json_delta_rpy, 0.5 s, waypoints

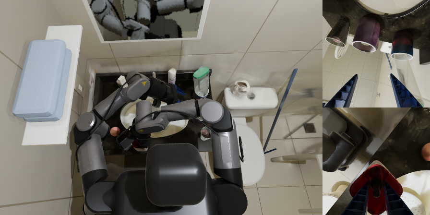R 252 117 101, -16 19 -97, 76 65 0, 24. L 442 -120 193, -6 -75 -66, 97 10 -20, 59. Camera 40 -3 1106, 37 0 -93, -4 -100 -2

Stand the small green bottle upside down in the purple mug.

{"right": {"position": {"x": -1.6, "y": 1.8, "z": -7.8}, "grip": 0.38}, "left": {"position": {"x": -0.1, "y": 0.0, "z": -0.2}, "rotation": {"roll": 0.0, "pitch": -0.1, "yaw": 0.0}}}
